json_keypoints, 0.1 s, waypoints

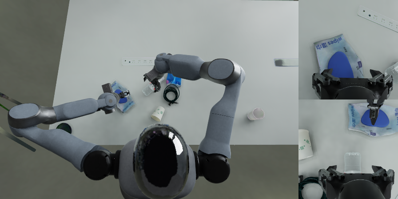R 470 27 80, -8 24 -97, 74 66 10, 95. L 420 209 63, 43 -11 -89, 25 -94 24, 100. Camera 28 31 1227, 30 0 -96, 1 -100 1
{"right": {"points": [480.0, -1.7, 196.6, 427.7, -10.8, 74.6, 512.9, 64.9, 86.3]}, "left": {"points": [367.7, 222.6, 170.4, 434.5, 152.8, 77.3, 404.6, 265.1, 48.6]}}

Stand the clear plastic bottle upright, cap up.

{"right": {"points": [476.4, 4.3, 162.3, 424.0, -5.1, 40.5, 508.9, 70.8, 51.9]}, "left": {"points": [351.9, 209.9, 173.2, 423.3, 154.3, 74.2, 376.8, 263.1, 52.5]}}
